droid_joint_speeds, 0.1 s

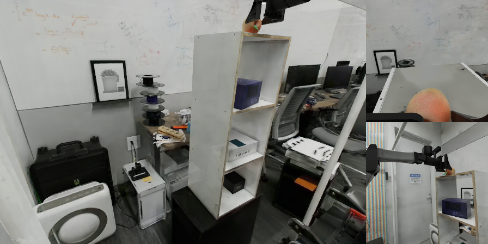R joints -8 118 120 -6 0 0, 622 -87 342, 99 -14 -8, -14 -99 0, 74. Camera 88 553 239, 79 -48 -38, -51 -86 3

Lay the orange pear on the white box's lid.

[0.00, 0.12, 0.19, -0.01, 0.00, -0.02, 0.01]
